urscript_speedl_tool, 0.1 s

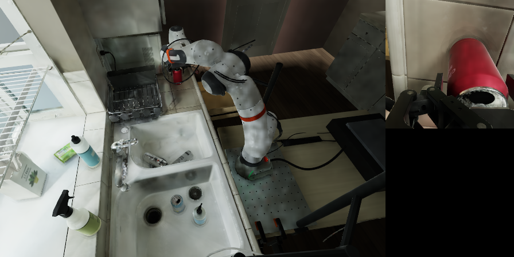R -108 818 1139, -4 98 18, -95 2 -32, 80. Camera 900, 0 78 62, 100 0 0

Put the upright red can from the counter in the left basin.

speedl(in_tool([0.008, 0.001, -0.002, 0.00, 0.00, 0.00]), a=5)
rq_move(26)
